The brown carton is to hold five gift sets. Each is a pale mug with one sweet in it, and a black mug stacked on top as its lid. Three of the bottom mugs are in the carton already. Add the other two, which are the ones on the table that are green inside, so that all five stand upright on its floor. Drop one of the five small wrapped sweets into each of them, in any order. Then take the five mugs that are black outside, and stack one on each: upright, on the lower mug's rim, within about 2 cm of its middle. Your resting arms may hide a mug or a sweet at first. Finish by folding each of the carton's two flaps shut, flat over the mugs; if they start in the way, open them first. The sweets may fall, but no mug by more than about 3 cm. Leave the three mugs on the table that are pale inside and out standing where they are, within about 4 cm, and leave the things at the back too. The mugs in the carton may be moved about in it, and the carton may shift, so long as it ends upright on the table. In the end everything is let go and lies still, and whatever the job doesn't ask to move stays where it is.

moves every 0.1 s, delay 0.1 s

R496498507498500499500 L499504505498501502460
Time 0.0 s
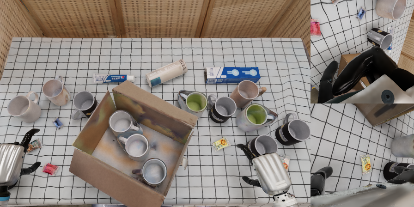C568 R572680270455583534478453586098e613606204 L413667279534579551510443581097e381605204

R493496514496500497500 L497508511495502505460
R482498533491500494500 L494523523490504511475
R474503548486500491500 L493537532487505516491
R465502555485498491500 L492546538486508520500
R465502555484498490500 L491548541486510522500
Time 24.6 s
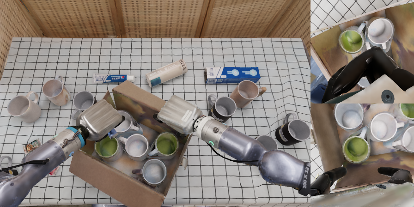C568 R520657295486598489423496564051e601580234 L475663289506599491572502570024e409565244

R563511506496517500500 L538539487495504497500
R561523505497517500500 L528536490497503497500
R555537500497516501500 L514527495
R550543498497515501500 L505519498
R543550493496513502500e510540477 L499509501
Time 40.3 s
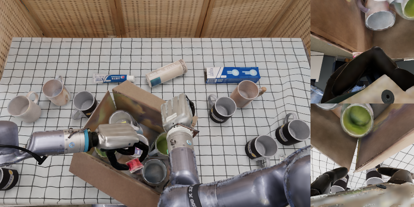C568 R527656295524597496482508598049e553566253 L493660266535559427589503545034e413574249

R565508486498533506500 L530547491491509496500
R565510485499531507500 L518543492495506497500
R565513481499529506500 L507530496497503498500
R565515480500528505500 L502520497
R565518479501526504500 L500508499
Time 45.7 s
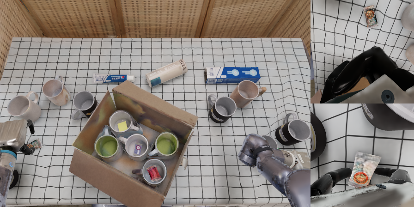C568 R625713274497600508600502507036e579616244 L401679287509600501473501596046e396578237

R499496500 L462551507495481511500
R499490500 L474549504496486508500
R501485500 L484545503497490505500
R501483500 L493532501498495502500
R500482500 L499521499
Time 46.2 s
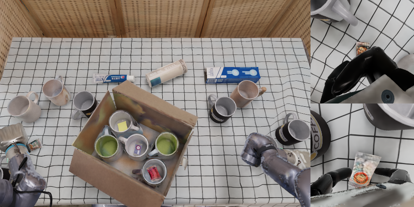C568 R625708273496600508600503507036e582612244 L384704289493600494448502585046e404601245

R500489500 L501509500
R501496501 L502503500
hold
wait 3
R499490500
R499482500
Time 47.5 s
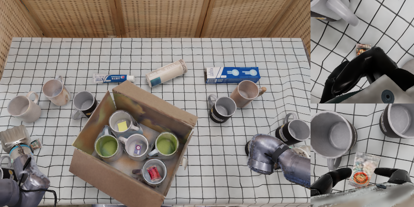C568 R612682275490598515597506523036e590587245 L385706289494600494448502585046e406605245

R446461507506480505500
R442466509505479507500e499477497 L500508500
R441469510505480507500e497481498 L500515501
R440472511504481508500 L500516498
R438474512503480508500 L499513497
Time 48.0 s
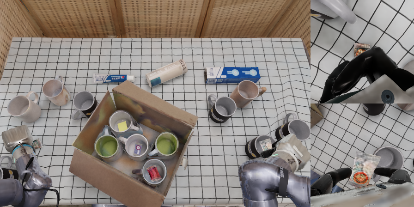C568 R585667278475595518584513552036e589574244 L385709290494600494448502585046e407607245

R438476512503481508500 L499509498
R437478511502481508500 L499507498
R436480511502481509500 L499504498500500501495
R435482511503481509500 L499503498500500501495
R434487509503481509500 L498502498500499500495
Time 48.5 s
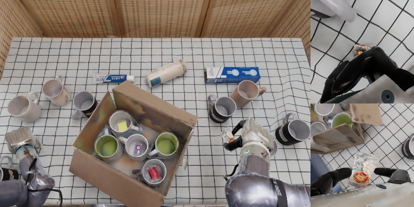C568 R550655285455589508556521580036e582567246 L385713290494600494448502586046e408611244

R433490508503481509500 L497501499500499500495
R432495506504481510500 L498502498500500500495
R432498505505481511500 L499502498500500500495
R432504501505481511500 L499502498499500500495
R433508501505481511500 L499501498499499500495
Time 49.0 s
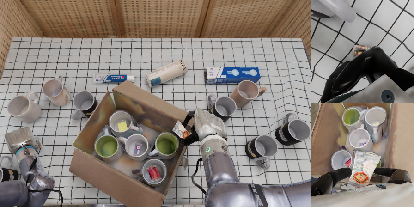C568 R515652288438579497522521595036e576573250 L385713290494600494448502585038e408611244

R435514498505481512500e490538511 L498501499500499501495
R436518498506482513500e492544508 L499501500500500501495
R438524496505483513500 L500501499500500500495
R439527495504483513500 L499501499500500500495
R442532494504484514500 L499498499500500500495
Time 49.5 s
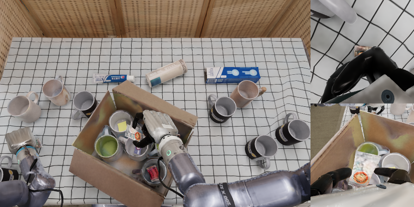C568 R481661287425563481485512598036e570593254 L385714290494600494448501585033e408611244

R445536494504484514500 L499495499500500500495
R457537493502487510500 L499489500500500500509
R468535495501490507500 L500485501
R482526497501494504500 L500483502
R493520498500497502500 L500483501
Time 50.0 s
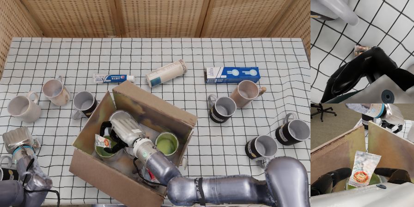C568 R461676285420550468464503593036e565613250 L385709289494600494448502585032e406607244

R498510500 L499489501
R500504500 L499495501
L501499501
hold
hold
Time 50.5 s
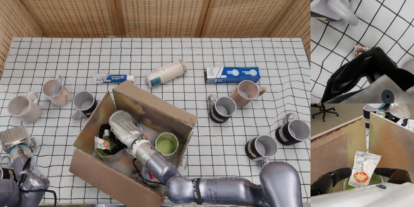C568 R461679285420550467464503593036e565617248 L385706289494600494448502585032e405603245

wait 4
R500500499500500500520 L500491500
R500500499500500500520 L501481500
R500500499500500500509 L505460501501502499500
L511444501501503497500
L520437504502506495500
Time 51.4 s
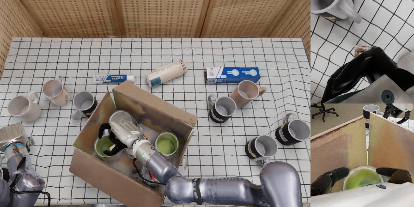C568 R461679285420550467464503593044e565617248 L387692289496600494450503587032e403591244

L529438504502509493500
R503492501501501499500 L540444503501511491500
R506485502501501498500 L547450503501513489500
R521474507503504494540 L556459503500514487500
R536466511505506490540 L559465503499514487500
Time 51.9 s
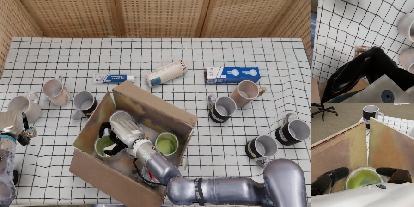C568 R464674285421554470466503594064e567610250 L408665291512599495469508595032e401564238

R548466516506508488529 L565472503499515486500
R554469518506509486515 L566478502499515486500
R557474520504509485508 L568484500498514486500
R557476521503509486500 L569487499498514486500
R558480523502509487500 L570490497500514485500e501505505
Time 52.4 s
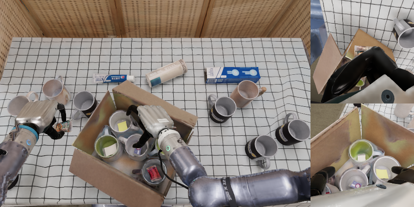C568 R492659294434574486481501598091e575588252 L443654292534593487497515599032e404554234

R558484524501509487500 L568491496501513486500e500512510
R559490525500509486500 L569495492500513486500
R559495525499509486500 L570497491500513485500
R560502526499509487500 L570500491501513485500
R560506526499509487500 L569501491501513485500
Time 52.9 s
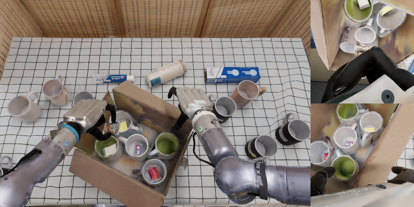C568 R521656307453588495496504600091e581572249 L478651290553582479523510597032e406564241

R560513523499509487500 L567505491500513485500
R559517522500509487500 L567508491499514484500
R558524520500510486500 L557513492497513486500
R556529518500510486500 L546516495497511489500
R551533516500509487500 L528515497498506494500
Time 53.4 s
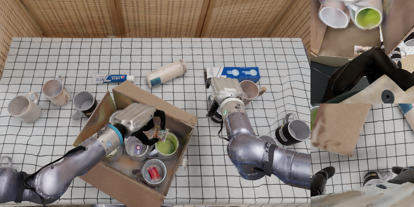C568 R551666318476597500513503599091e581574249 L509656287566567465546502589032e410583250

R549536514500508488500 L514513497498503497500e506518503
R538535510500506490500 L505507499
R528533507500505493500 L500504499
R514524504500503496500
R507517502
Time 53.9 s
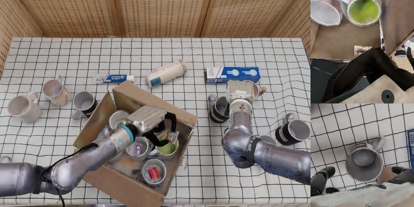C568 R568683322491600501523501597091e578586252 L513659287566564462548502588032e412590251

R502507502
R502502500
hold
hold
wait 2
R501507501 L500500500500500500522
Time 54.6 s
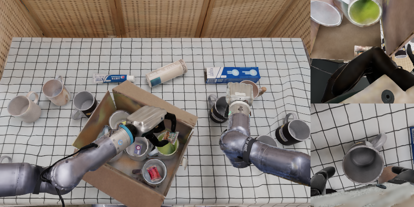C568 R568685323491600502524500597091e577590252 L513659287566564462548503588032e412590251

R501513502 L500500500500500500522
R500519500 L500500500500500500511
R500520500
R500516499500500500492
R500510500500500500492
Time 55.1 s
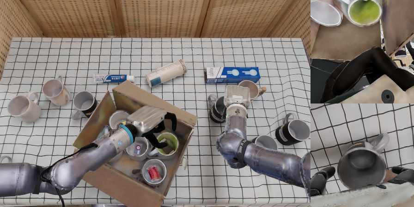C568 R569692323491600502524500597091e576595252 L513659287566564462548503588044e411589251

R500505501500500500460 L495496503500500501540
R500503500500500500460 L489492506501499502540
R500500499500500500460 L472492516502496505529
R501499499500500500460 L458495523502494507516
R500500499500500500460 L447497530503492509509
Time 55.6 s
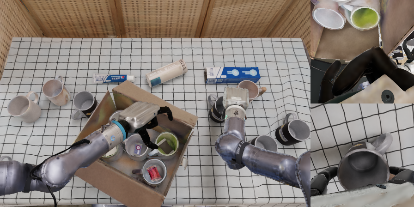C568 R568693323491600502523500597079e576596252 L502657292564569466544504590089e408582249

L444498531503492510500
R500491501 L442497532503492510500
R500482501 L443495531502492510500
R494461502501495500490 L443496531501492510500
R486445501502489499490 L444497531501492510500
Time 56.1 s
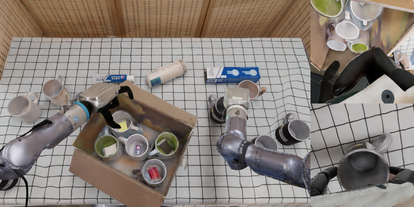C568 R568689321491600500522501598079e577592251 L476656306556579476531507595090e403571243

R476438499503481499490 L445503530502492510500
R468439497503475500490 L446508530502492511500
R463441494503472500490 L449519528503490511500e506505507
R461442493503471500490 L452527527504489510500
R460446489502470500490 L461540521505490509500
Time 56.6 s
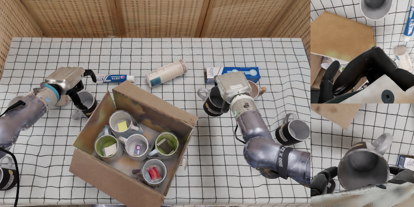C568 R551658318492600500477498597079e587567243 L446663323542590489511507599090e405571244

R459448487502469501490 L466547519506489509500
R455454482501468501490 L478545511505492507500
R454458478501468500490 L487539507504494505500
R451469473501468501490 L494527504502497502500
R450477470500468501490 L498517502
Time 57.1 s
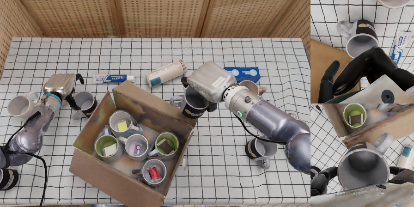C568 R530638308491600497432496573079e594558233 L435682328533594500499500600090e406587248

R447491465498468501490 L499506502
R445499465499469501490
R445514468499468500490
R445523473499466500490
R450535479499468500490e466557538
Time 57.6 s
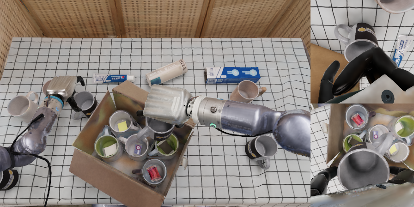C568 R501641290497600492401499516079e592575241 L435685329533595501498500600090e407591248

R454542485499470499490
R468542491499478499490
R477537494499486501490
R488526499499494501490
R493516499
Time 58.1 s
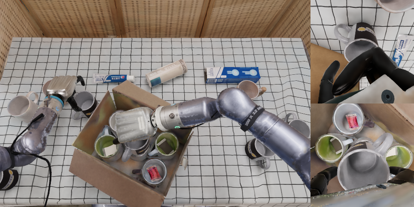C568 R488660286502600492402501482079e577595252 L435685329533594501498500600090e407591248

R497505500
hold
R499498500
R498498500
R498498501
R499498500
R499498500
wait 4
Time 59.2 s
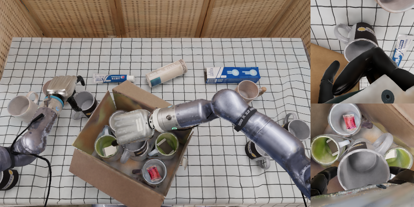C568 R487662286502600491402500481079e575598252 L435685329533594501498500600090e407591248

R500506501 L500507500
R501512502 L499514500
R501515500 L500520499
R501514499 L500521499
R501510499500499499517 L501516498499500500493
R501507500500499499517 L501511498499500500493
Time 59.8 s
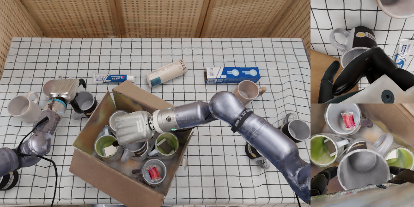C568 R487667286501600491402500481079e573601252 L435692329533595501498500600090e408597248

R500504500500500500513 L501507499500500500460
R500503499500500500505 L500505499500500500460
R501503499 L500503499500500500460
R501503498 L500503498499500500460
R501493498 L500503498499500500460
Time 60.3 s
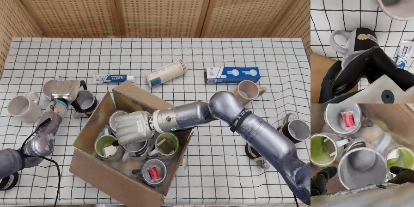C568 R487667286501600491402499481085e574601252 L435693329532595502498499600078e408599248

R501484499 L500503498
R523477501501506499508 L500494497
R544475501500511500508 L500484497
R563482502501515500506 L500461499500503500490
R568488501501517501500 L498442501501505501490
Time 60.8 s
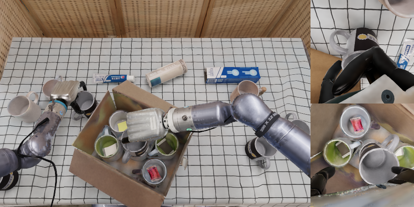C568 R501657286499600491400499494090e588594244 L435687327533594499500501600078e406591246

R571494499500518501500 L497433498502508502490
R570496499500518502500 L499431492502511502490
R570500498500518502500 L503432487501515502490
R571503498500518502500 L505432485501518502490
R570508498500518501500 L513438477501520501490
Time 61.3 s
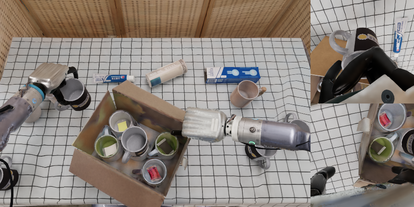C568 R533655286494600492403495522091e609592223 L436657323530595494519500598078e400568238

R569511498499518500500 L520443472502521501490
R569516498499518499500 L533457464501523501490
R569519499499519499500e506512464 L540468460500523501490
R566524498499518499500e503516470 L547484456499523500490
R565527498499517498500 L550493457500522499490
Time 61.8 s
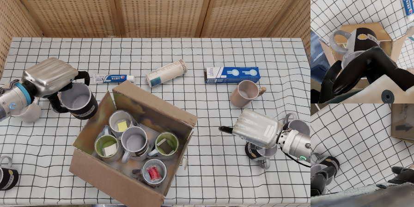C568 R571664286492600495416496554091e615596202 L454634304523596484559499581078e393558224

R562531498498517498500 L552501457499521498490
R560533499498517499500 L552505457499520499490
R548534498498513499500 L553506457499520499490
R537533498498510499500 L553505458499520499490
R519525499499506500500 L552504458499520499490
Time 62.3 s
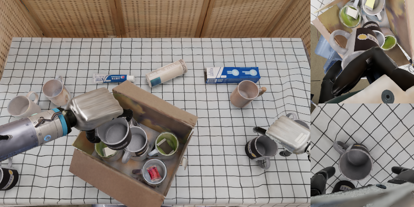C568 R598680286494600495432500574091e614604197 L480636282517595474584500554078e394561228

R508519499 L552503458499520500490
R501509499 L545504464499517500490
R500503499 L538505470499514499490
L524507482500509499490
L513508490500505500490
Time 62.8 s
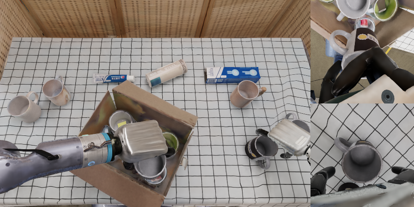C568 R600684286493600494434500575091e613608198 L501639265510595469596500529078e401563238

L505505498
L502501500
L501499502
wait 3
R500508500 L500506502
R500515500 L500512502
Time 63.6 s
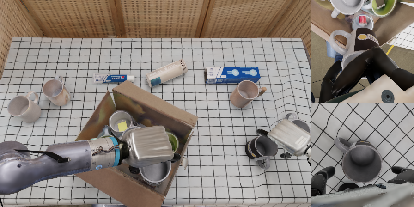C568 R600685286494600494434500575091e613609198 L502641264509595469596500528078e403565241

R500519500 L499526501
R500520499 L499537501
R499515499499500500492 L499543499
R499510500499500500492 L500542499
R500506501500500500460 L500535499
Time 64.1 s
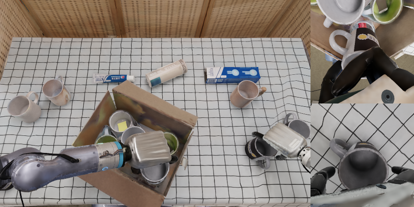C568 R600693286494600494434500575090e610614201 L502659265509595469596500527078e403578245

R500504500500500501460 L500529499
R499502500500500500460 L500519499
R499502500500500500460 L500513499
R499502499500500500460 L500507500500500500518
R499502499 L500504500500500500518
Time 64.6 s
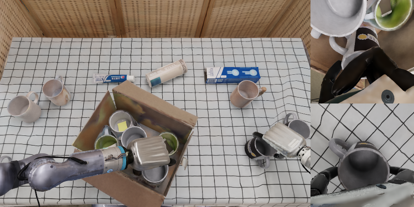C568 R601693286493600495434500575078e610614201 L502668265509595469596500528078e403588246

R499494499 L499503500500500500514
R498485499 L499502499500500500505
R488464499501497500490
R479449500501494500490
R465446499502491500490 L499492498
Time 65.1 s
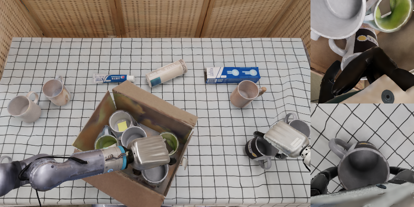C568 R596682285493600493432500573078e613607198 L502668265509595469596500528085e402587245

R457449498502490500490 L499484498
R451451496502489501490 L483474499499496500509
R451452497503488500490 L465468499499491500509
R450453497503488500490 L446477500499485500506
R449453497502488501490 L438486499499482500500
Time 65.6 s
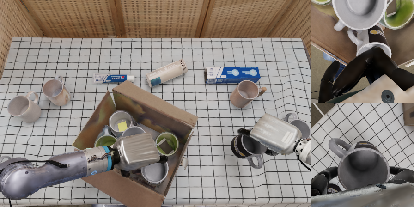C568 R572658282493600494419498559078e616590197 L489656264513594469592499539090e394579233

R447455498502488501490 L433494498500480500500
R446457499502488500490 L433497497500480500500
R442463499502488500490 L432502497500479500500
R439467500502488500490 L432504498502478500500
R436478501501488500490 L434507496502477500500
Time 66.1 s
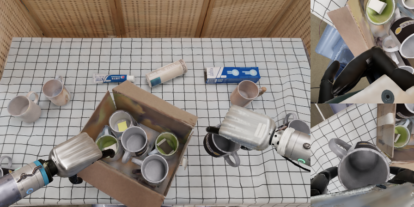C568 R543639281493600494409496541078e614577208 L455655264523595478572498569090e380579197

R434486502501488500490e485490544 L435508496502477501500
R433494503501488499490 L435510497503476502500
R431498504502489499490 L434511498503474504500e518512446
R431501505501489499490 L434512498502472505500
R432503506501489499490 L433513500504473509500
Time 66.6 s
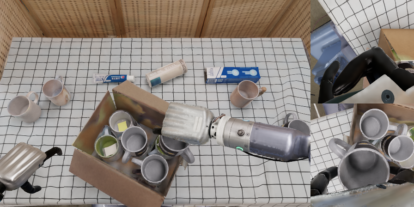C568 R513636282495600493403497525078e603572228 L425660263526596492539497592090e384585169

R432502507500490499490 L436514498502472508500
R431501506500490499490 L436515497500471508500
R432499506501490499490 L437518497498470507500
R433499505500490499490 L439520497498470506500
R443500504500492500490e449515523 L441524496498471504500
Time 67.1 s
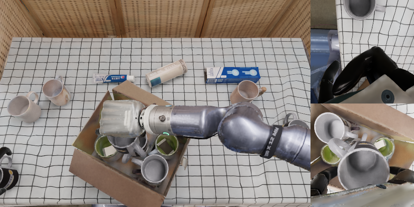C568 R475638284500600492400500505078e577573250 L388669261510599504483498599090e383582172

R452501503500493500490e456517516 L443528496498471502500
R469503502500495500490 L456529496499477500500
R480502502 L467529497500483499500
R492501502 L483523498499490499500
R496498501 L493516500500496500500e500512508
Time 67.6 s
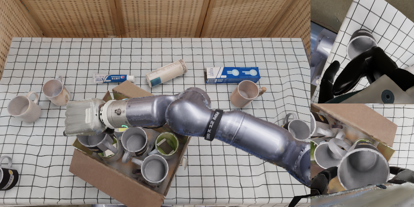C568 R461640285501600491400500498078e562578256 L366683259507600504449500586090e381594178

R499498501 L499508501
R499498502 L499503499
R499498501
R499498501
R499498501
R499498501
R499498500
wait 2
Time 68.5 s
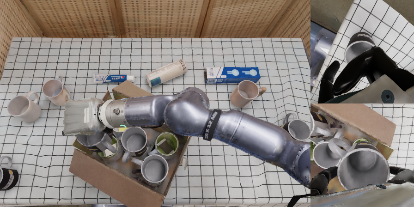C568 R461640285500600491400500499078e561579256 L366685259507600505449499586090e381597180

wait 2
R501506500 L500507500
R501512501 L500514500
R501528500 L501519500
R501540500 L502520500
R502545500 L502515500499500499493
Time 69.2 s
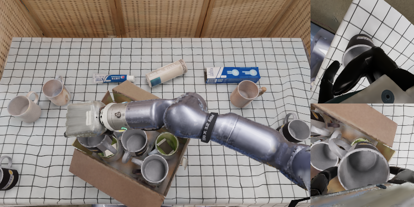C568 R461649285500600492400500498078e561585256 L366691259507600505448499586090e381601180

R501544500 L502510500499500499493
R501537500 L501505501500500500460
R501531499 L501504500500500500460
R501522500 L501502500500500500460
R501515500 L501502499500500499460
